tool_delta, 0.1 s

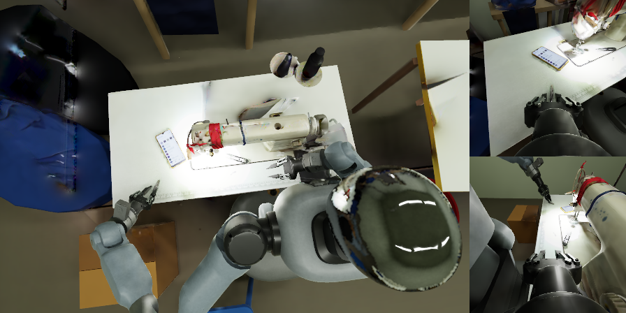R 127 1056 131, -71 70 -10, -15 0 99, 29. L -356 1119 72, 23 79 58, 93 0 -36, 26. Camera 1136, -1 98 18, 100 1 0

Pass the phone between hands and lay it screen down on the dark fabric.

R500500500500500500501 L517503494508501491542
